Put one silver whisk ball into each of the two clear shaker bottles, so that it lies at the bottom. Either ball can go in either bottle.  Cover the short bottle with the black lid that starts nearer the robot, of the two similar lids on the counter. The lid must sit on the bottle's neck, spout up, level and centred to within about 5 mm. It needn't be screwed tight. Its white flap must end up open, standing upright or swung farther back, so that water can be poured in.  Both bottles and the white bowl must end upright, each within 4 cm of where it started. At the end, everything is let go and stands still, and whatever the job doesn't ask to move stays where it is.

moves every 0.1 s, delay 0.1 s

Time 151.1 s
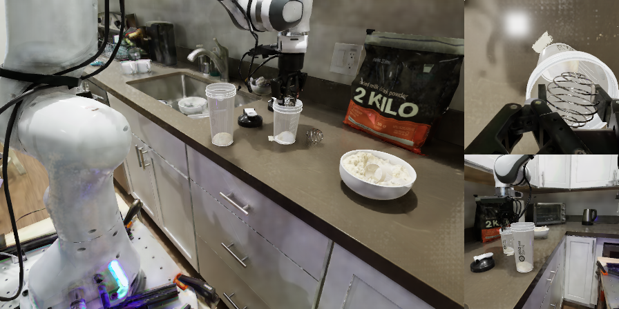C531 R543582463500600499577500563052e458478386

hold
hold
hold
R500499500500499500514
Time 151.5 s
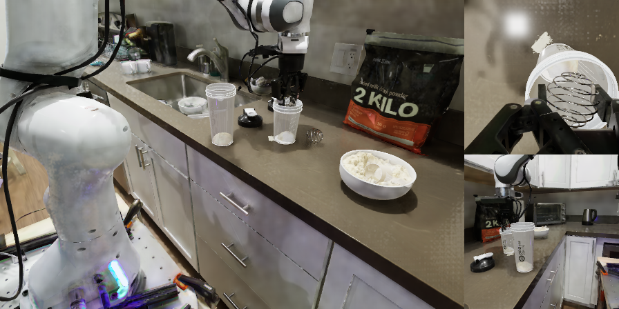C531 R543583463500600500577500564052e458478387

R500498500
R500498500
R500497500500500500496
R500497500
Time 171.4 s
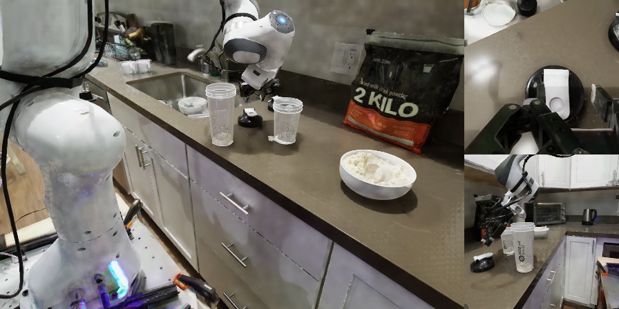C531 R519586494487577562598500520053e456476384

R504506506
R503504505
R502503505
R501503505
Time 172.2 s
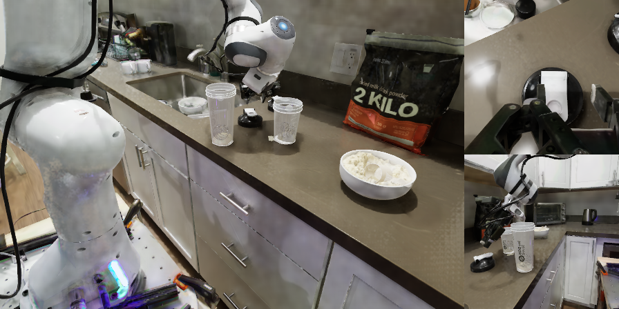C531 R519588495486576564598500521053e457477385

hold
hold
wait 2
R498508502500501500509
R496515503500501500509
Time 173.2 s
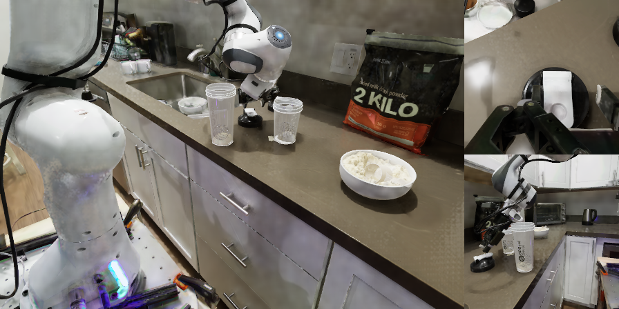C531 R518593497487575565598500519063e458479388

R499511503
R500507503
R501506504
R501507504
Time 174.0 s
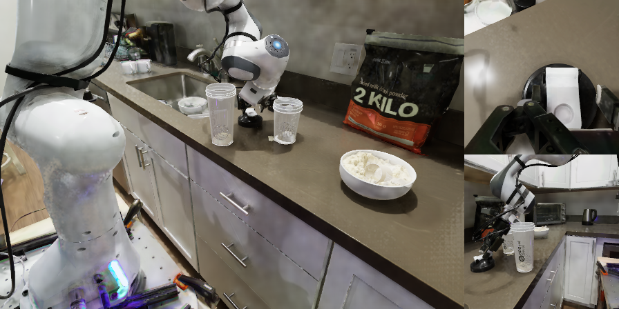C531 R517599498487575564598500519063e460481391

R501501502
hold
hold
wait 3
R500501500500500500460
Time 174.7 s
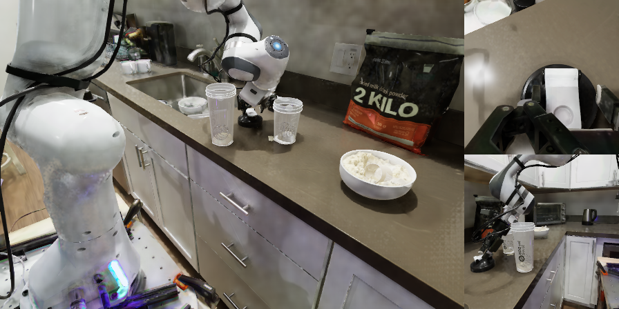C531 R518599499487575564598500519063e460482391

R500501500500500500460
R500501500500500500460
R500500500500500500460
R500500500500500500463
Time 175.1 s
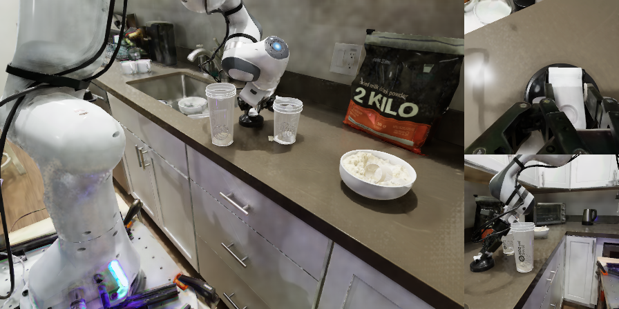C531 R518599499487575564598500519035e460482391

R500501499499500500468
R500501499499500500468
R500501499499500500468
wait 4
R499499499492496498490
R499498498486493497490
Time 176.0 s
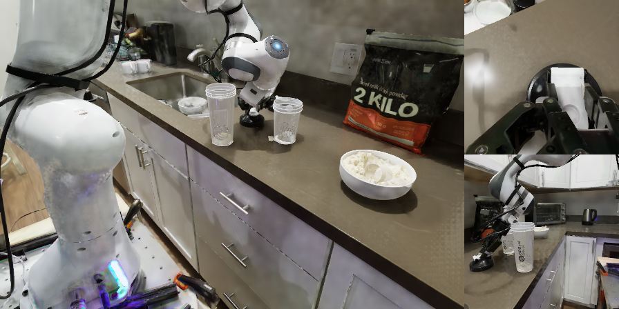C531 R518599499487576564598500520032e460482391

R499496499480491496490
R498496500478490496490
R497496500477489496490
R498496500477489495490
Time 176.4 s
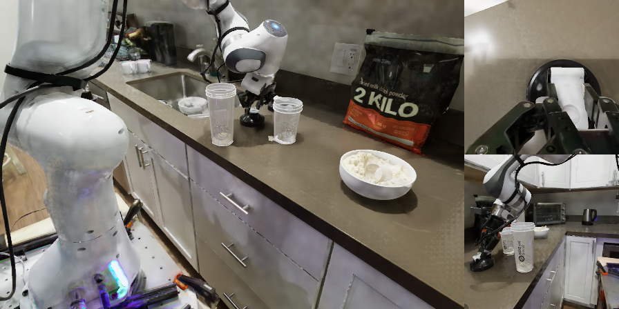C531 R518598499487587547595498530032e458482393

R500496500477490494490
R501496500477490494490
R501496500477490493490
R501496500477490492490
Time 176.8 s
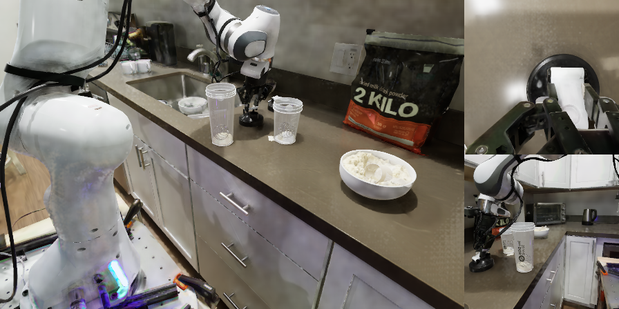C531 R516597500491596526591498542032e456484398

R502496500477490491490
R502496500476490490490
R502496500477491489490
R503496500477491488490
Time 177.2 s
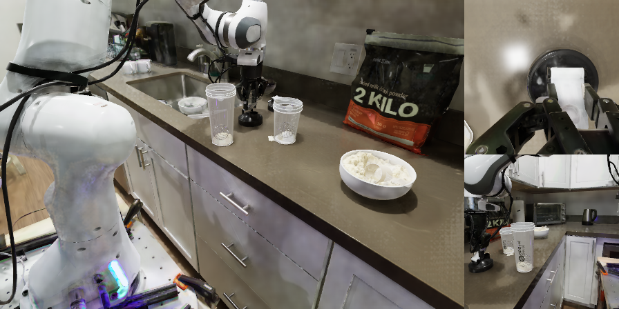C531 R515596501501600501584498554032e453489405

R503496499477491487490
R503496498477491486490
R503496498478490485490
R503497498478490485490
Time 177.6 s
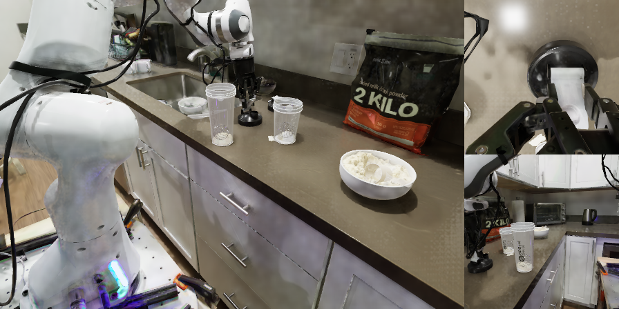C531 R514595502514598485578499563032e450494411

R503497497479491484490
R503497496479491483490
R503498495480491482490
R503498495480491482490
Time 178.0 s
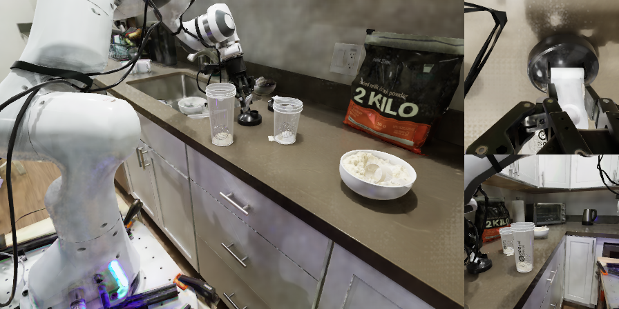C531 R513595503535588469568499574032e444500417

R503498494481491481490
R503499494482492480490
R503499493483492480490
R502499492483492480490
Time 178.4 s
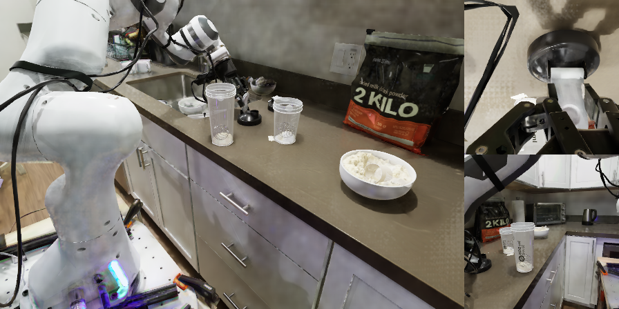C531 R512594504555574462558499582032e437506422

R502500492484492479490
R502500491484492478490
R502501490485492478490
R502501489486492478490
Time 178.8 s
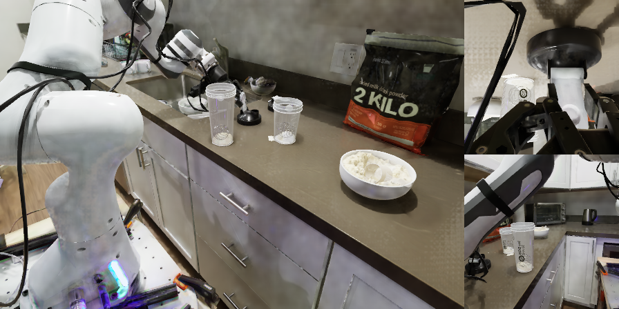C531 R510594505572557460549499587032e431510424

R503501488490495484490
R505501487494499490490
R507501486497502496490
R507501486499503499490
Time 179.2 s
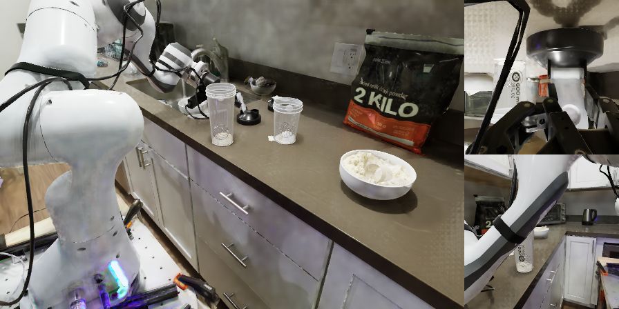C531 R509594505583542463541500591032e425514426

R507501486499503499490
R506501487499503499490
R505500489
R502500492
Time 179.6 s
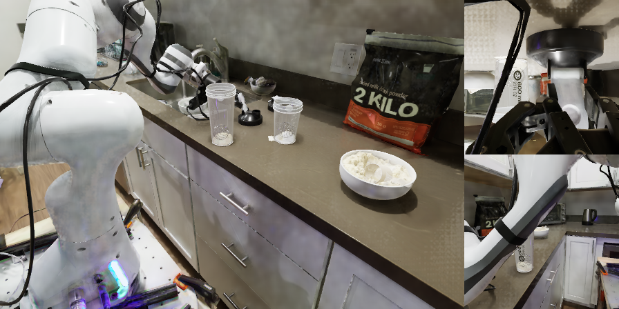C531 R511594503583540461542500591032e425514426

R500500494
R499500496
R498500498
R498500498
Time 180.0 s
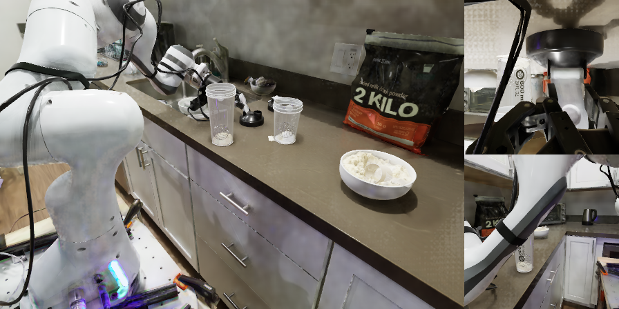C531 R512594502583539460543500590032e425514426

R497500499
R497500499
R497500500
R497500500
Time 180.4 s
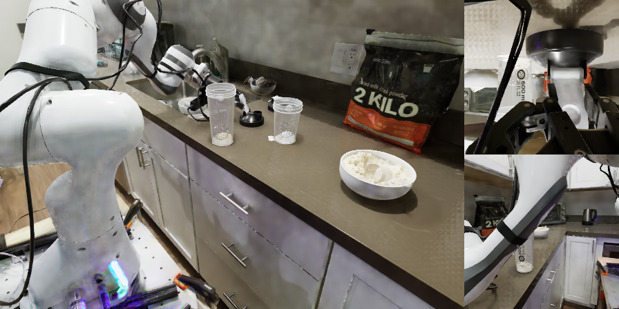C531 R512594502583539460544500590032e425514426

R498500501
hold
hold
hold
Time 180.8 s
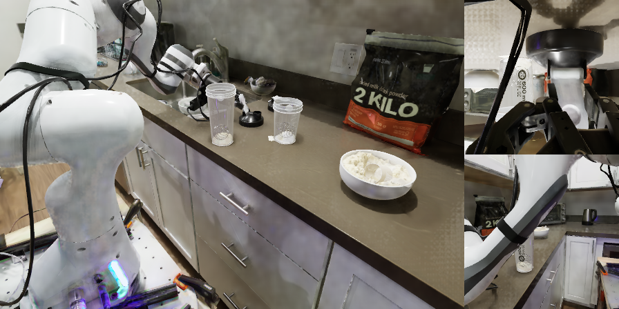C531 R511594501582540460544500590032e425513426

hold
R499499501500500501540
R499499501500500501540
R500498501500500501540
R502496501500500500532
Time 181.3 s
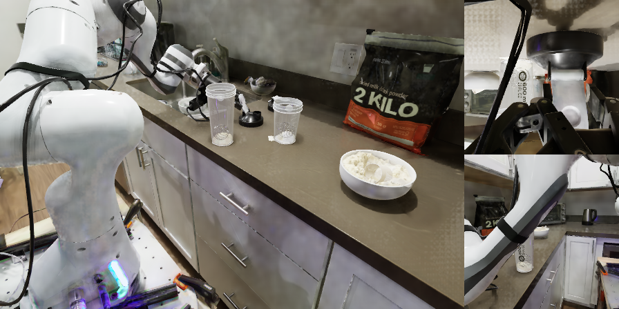C531 R510595502582540460544501590047e425513425

R501492501504500507522
R500488502507500514512
R501484502510499520500
R504480500511498523500
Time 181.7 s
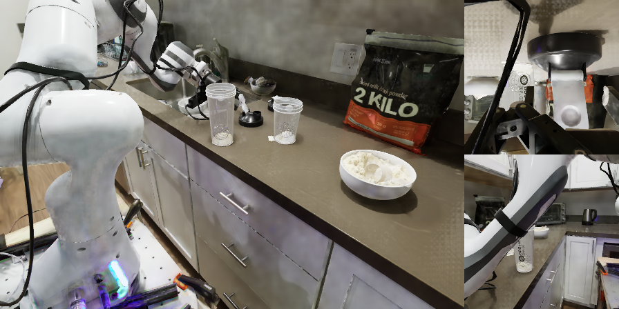C531 R509594502578549461545499589074e428509423

R506480497512498525500
R506482495512498525500
R507486494511497525500
R507488493511497525500
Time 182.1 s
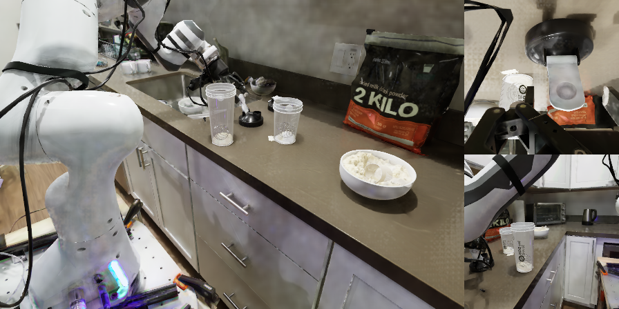C531 R511589502565569467546499589074e434499417

R509492493511496525500
R511494493512496524500
R512497492512497524500
R513499492512497523500
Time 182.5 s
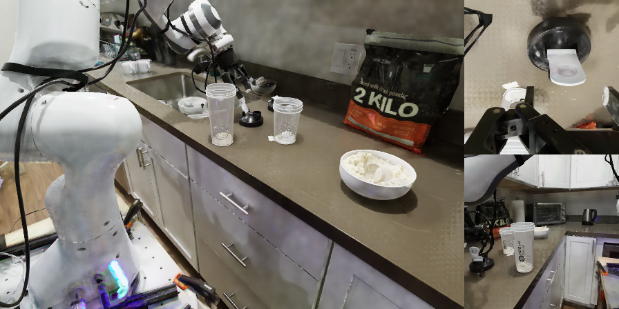C531 R513585501545586477546500589074e441491410

R514502492512497523500
R514504493512497523500
R515508493512497522500
R515510494512497522500
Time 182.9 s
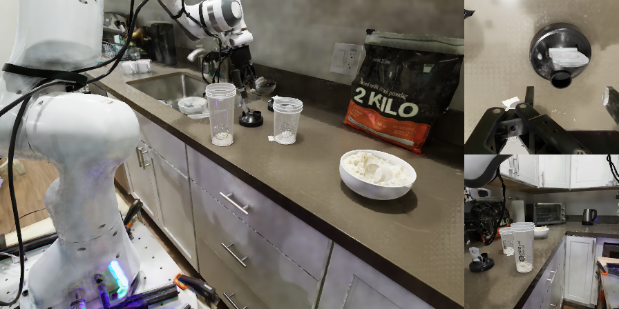C531 R516585499522597488546501589074e449487404

R515514494512497522500
R515517495513497521500
R516523495511497518500
R517528496509497513500
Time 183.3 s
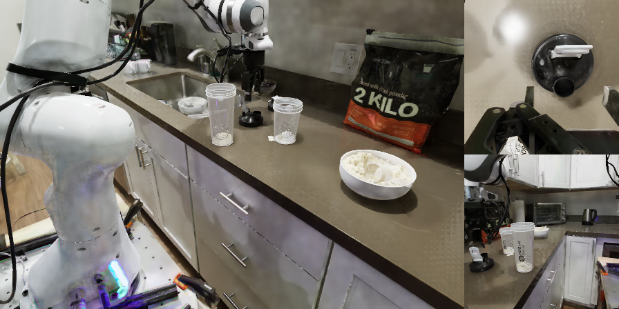C531 R519588496495600501545501589074e456487401

R515528498506498508500
R512529501504498504500
R510527503
R510525503
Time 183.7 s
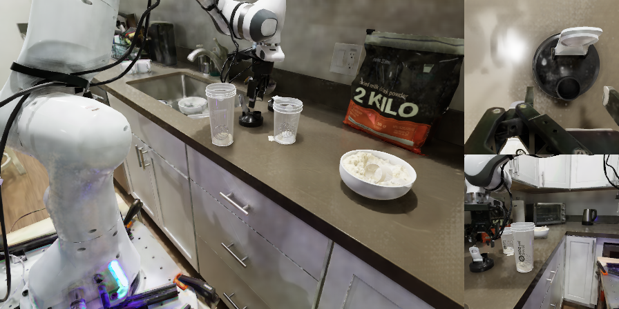C531 R520593495487599505545501590074e460488401

R511522502
R512520501
R512520500
R512520499
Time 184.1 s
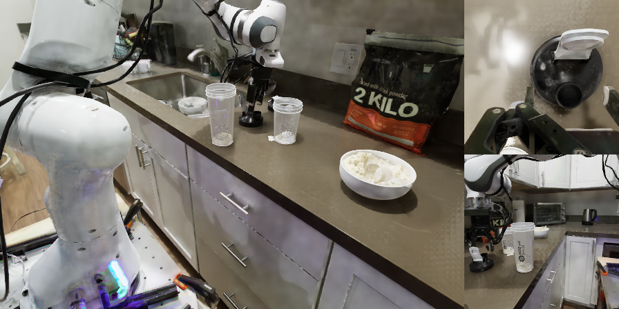C531 R520597496486599506544501590074e461490402

R512519499
R512516499
R512513500
R512511500
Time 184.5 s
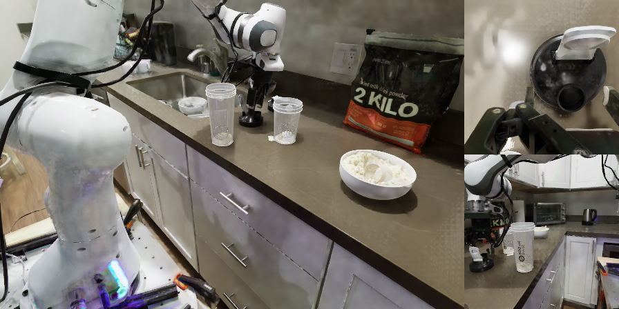C531 R520599496486599506544501590074e462490402

R512510500
R512510500
R512510500
R510509499
R508507500
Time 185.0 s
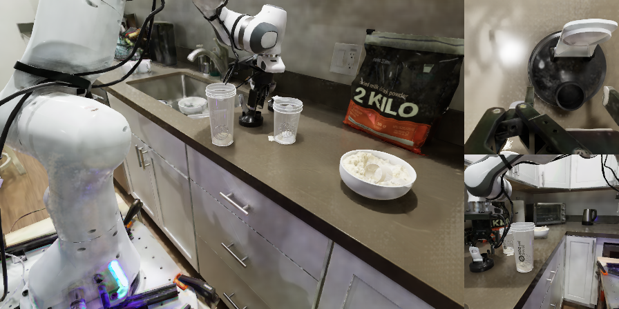C531 R521600496487599506544500590074e462491403

R505503500
R503500501
R501498502
R500497502
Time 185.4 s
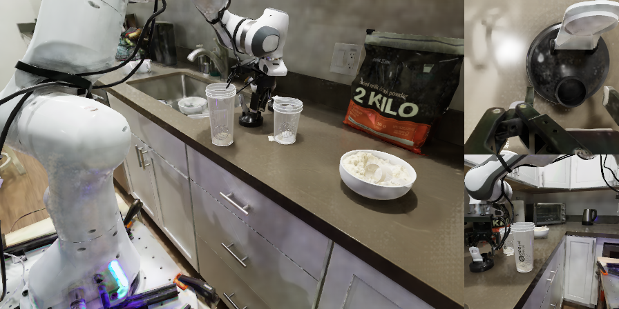C531 R523602495487599507543500590074e463492403

R499498502
R499500500
hold
hold
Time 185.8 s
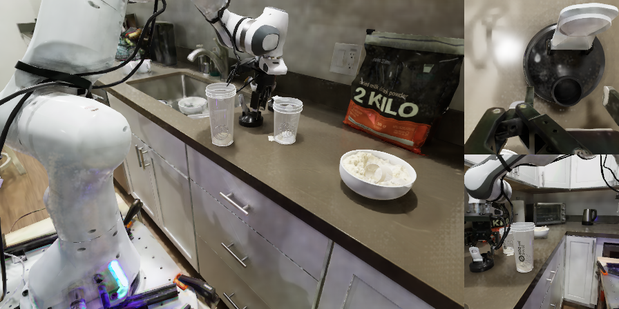C531 R523602496488599507543499590074e462492403

hold
hold
hold
hold
R499499500499500500460
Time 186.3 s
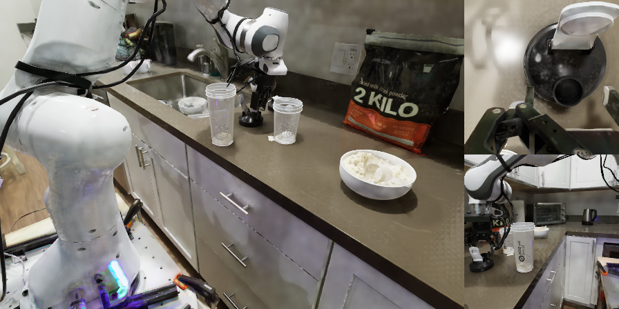C531 R523602496488599507543499590074e462492403

R499499500499500500460
R499499500499500500460
R500500499499500500460
R500500499499501500460
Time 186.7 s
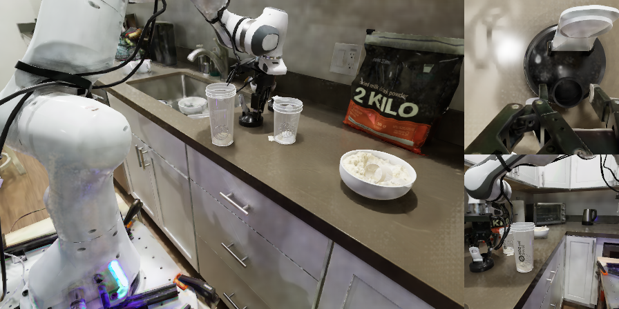C531 R523602496488599506543500590044e462492404

R501500499499501500461
R501500499500501500468
R500500500500501500468
R500500500500501500468
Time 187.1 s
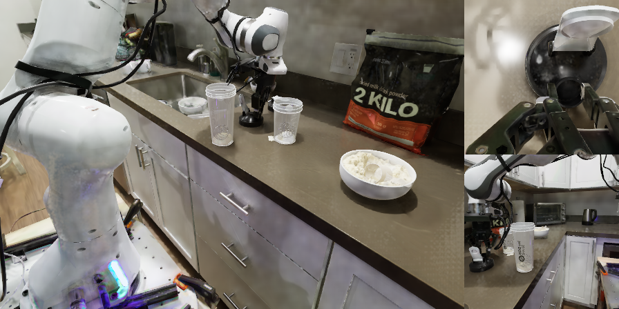C531 R523602496487599506543500590032e462492404

hold
hold
hold
hold
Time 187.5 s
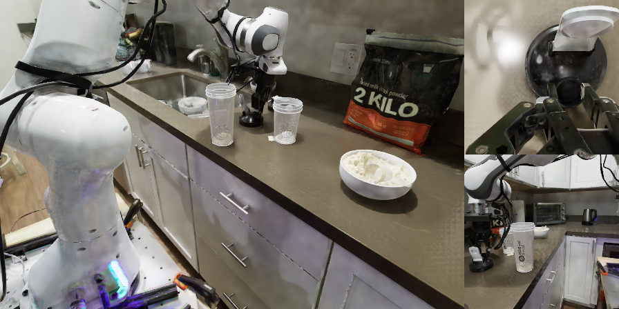C531 R523602496487599506544500590032e462492403

R497488492500504500490
R493475484500509500490
R489466471500515500490
R484460458500520500490
R483453453500523500490
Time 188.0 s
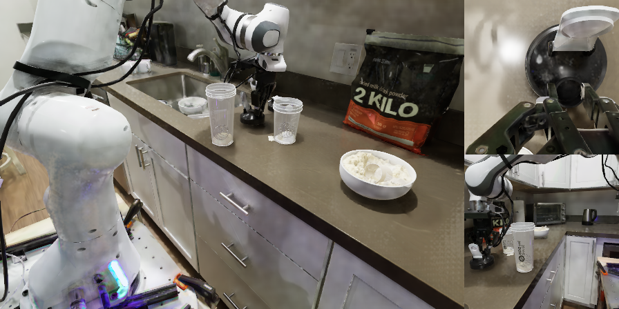C531 R523598494488599507553500585032e461489401

R484449453501524500490
R488445459501524499490
R491444462500524499490
R494445466500523499490
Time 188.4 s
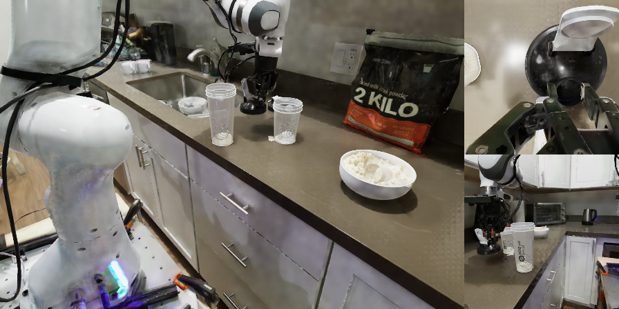C531 R523583484490599510572500569032e456480391

R498446469500523499490
R503449468500524499490
R507451467499524499490
R510464463499523499490
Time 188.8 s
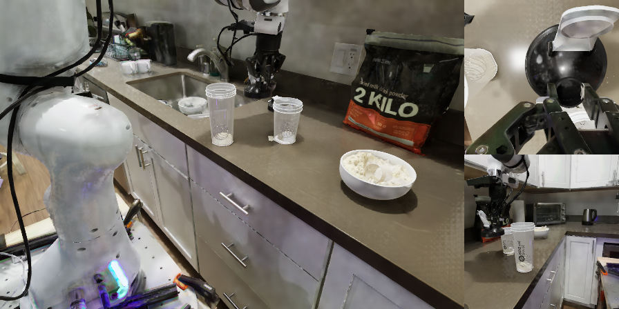C531 R525566476494599513589500546032e451473380

R510477462499520500490
R509488463500516500490
R504496472500510500490
R501500475500508499490
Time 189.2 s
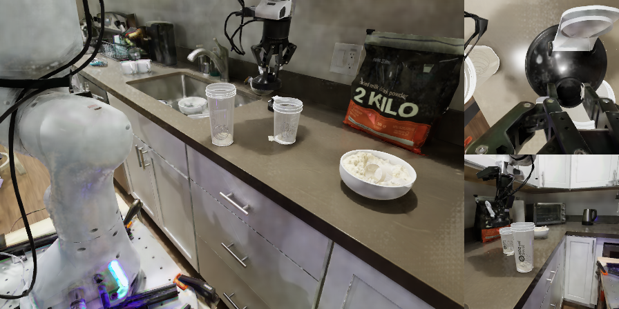C531 R530560468496599514596500528032e450471375

R499502478500507499490
R499503479500507498490
R500502481500506498490
R500501483501506497490
